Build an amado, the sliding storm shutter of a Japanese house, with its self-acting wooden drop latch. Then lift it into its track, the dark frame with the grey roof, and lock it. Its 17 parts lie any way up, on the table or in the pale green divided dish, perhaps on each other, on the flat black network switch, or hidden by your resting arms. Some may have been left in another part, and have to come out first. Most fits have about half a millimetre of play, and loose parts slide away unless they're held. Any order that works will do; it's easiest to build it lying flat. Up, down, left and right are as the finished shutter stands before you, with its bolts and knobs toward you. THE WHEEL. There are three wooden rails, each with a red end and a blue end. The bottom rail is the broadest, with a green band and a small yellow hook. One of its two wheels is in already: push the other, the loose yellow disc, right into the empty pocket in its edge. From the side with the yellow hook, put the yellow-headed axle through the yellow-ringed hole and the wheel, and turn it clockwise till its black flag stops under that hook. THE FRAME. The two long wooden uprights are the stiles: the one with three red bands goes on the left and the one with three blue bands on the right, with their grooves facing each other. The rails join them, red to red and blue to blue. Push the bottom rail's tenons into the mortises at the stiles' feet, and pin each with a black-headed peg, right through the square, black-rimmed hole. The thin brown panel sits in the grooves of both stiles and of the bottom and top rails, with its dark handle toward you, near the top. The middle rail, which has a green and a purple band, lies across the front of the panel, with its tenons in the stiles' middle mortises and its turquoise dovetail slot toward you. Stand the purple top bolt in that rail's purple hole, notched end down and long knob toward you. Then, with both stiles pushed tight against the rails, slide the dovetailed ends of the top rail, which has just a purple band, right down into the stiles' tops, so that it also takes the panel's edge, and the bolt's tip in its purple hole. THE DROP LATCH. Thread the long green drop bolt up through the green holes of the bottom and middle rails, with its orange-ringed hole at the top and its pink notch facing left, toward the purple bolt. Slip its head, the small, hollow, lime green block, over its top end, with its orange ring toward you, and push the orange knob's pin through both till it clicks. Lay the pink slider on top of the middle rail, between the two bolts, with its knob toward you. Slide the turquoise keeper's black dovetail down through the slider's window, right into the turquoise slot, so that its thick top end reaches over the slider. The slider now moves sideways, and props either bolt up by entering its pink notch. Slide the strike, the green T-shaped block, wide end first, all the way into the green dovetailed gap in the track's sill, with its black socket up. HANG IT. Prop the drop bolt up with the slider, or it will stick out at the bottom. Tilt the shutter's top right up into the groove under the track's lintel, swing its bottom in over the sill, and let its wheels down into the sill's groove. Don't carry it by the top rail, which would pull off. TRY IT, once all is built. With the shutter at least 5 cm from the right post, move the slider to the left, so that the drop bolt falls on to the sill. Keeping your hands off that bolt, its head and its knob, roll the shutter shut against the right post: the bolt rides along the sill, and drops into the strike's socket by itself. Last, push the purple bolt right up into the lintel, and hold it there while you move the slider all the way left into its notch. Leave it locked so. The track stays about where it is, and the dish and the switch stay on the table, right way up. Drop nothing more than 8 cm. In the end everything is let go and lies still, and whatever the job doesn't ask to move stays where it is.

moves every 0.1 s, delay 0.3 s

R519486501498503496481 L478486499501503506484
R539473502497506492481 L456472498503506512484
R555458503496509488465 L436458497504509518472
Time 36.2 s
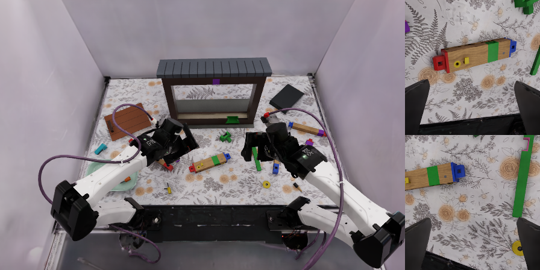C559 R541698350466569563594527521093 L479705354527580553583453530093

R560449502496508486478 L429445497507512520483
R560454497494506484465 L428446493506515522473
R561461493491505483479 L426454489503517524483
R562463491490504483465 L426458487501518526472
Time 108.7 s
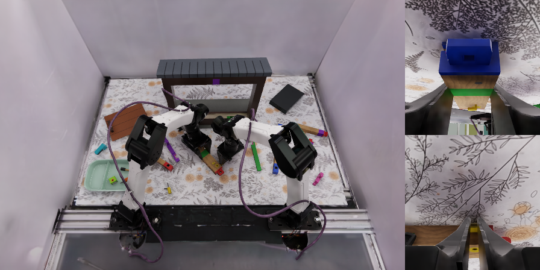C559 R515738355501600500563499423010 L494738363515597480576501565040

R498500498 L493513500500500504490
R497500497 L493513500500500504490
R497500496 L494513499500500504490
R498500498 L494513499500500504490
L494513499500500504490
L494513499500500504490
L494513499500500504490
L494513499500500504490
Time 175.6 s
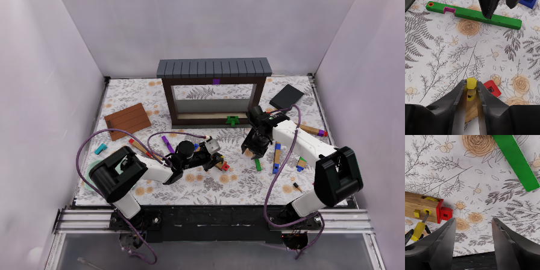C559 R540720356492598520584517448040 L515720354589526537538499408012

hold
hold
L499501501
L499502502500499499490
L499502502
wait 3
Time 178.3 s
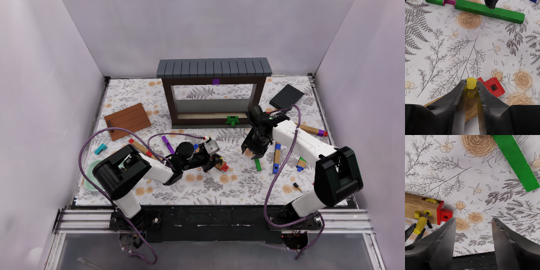C559 R540720356492598520584517448040 L514723354589527537539497408012

L501497501
L501497501
L501497501
L501497501
L501497501
L501497501
L501498501
L501498501
L501498501
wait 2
L500502500
L500505500
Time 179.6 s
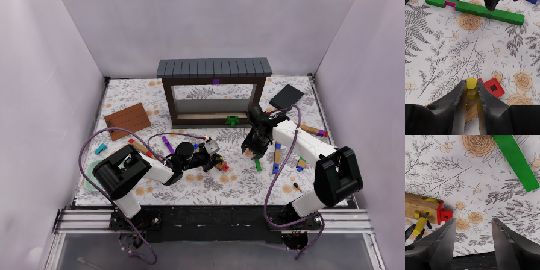C559 R540720356492598520584517448040 L514722354589526537539497408012

L500508500
L499512499500500501490
L498511499
L497511498
L497511498
L497511497
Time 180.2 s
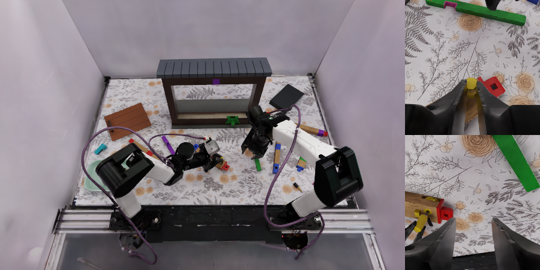C559 R540720356492598520584517448040 L515724354589525537539498408012

L497510498
L497507498
L497506498
L497506498
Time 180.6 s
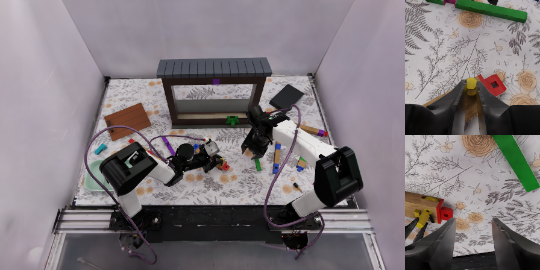C559 R540720356492598520584517448040 L515725354589525537539498408012

L497506498
L497506498
L498506498
L498505499
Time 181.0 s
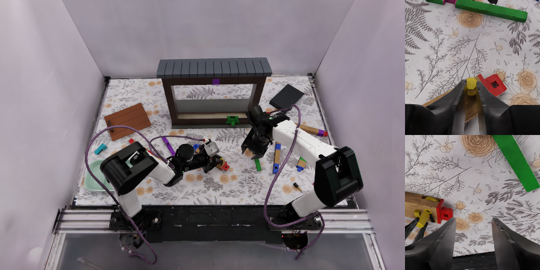C559 R540720356492598520584517448040 L514726354590524537539498408012

L499503500
L499502500
L500502499
L500502499
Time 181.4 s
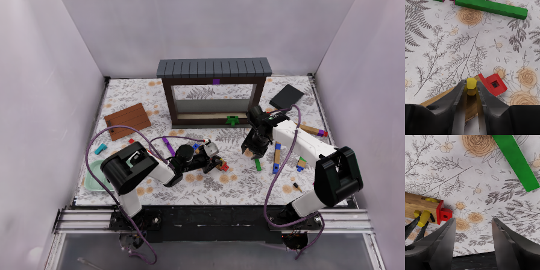C559 R540720356492598520584517448040 L514726354589525537539498408012

L500502499
L499502500
L499502500
L499502500
L500502499
L500502499
L499502500
L499502500
L499502500
L500502499
L500502499
L500502499
L499502500
L500502499500511501490
L502502497500520501490
L503502496500530502490
L503502495500534502490
L503502493500537501490
L501503491500538501490
L500503489500539501490
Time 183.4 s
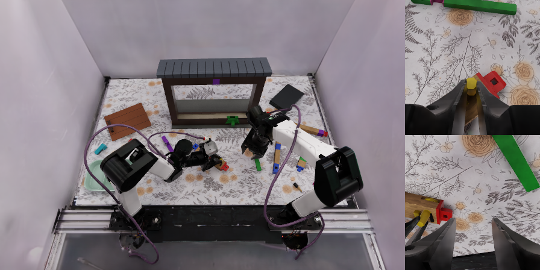C559 R540720356492598520584517448040 L514726355595526520521499402012

L499503488499539501490
L498503486499539500490
L496504485498539500490
L493504483497539500490
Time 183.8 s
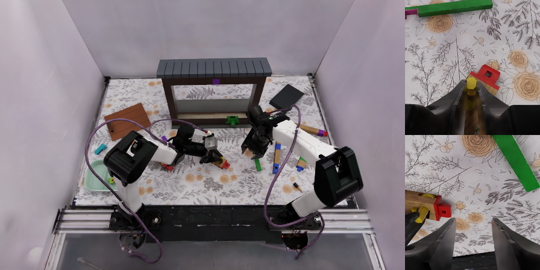C559 R540720356492598520584517448040 L515726355596527492492500400012

L490504480496538500490
L489504480495530500490
L489503480495523500490
L488503480496517501490
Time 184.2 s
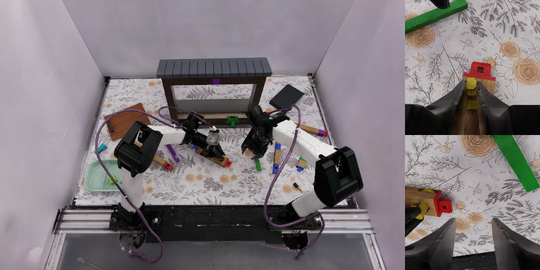C559 R540720356492598520584517448040 L517726356588528463461502408012

L488503480496511501490
L489503482496506501490
L491504487496503503490
L495504491496501503490
